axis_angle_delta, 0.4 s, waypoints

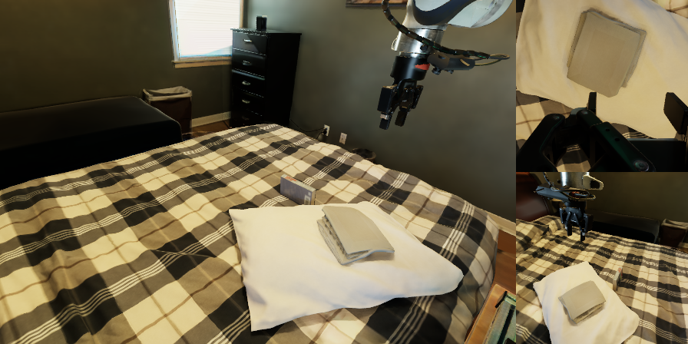R 459 -133 522, -5 5 -100, 10 99 4, 67. Camera 189 552 744, 65 -56 -51, -63 -77 6

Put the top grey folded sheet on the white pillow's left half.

position: -0.7 -1.7 -6.5; rotation: 0.11 -0.23 -0.97 6.3; gripper: 5.6
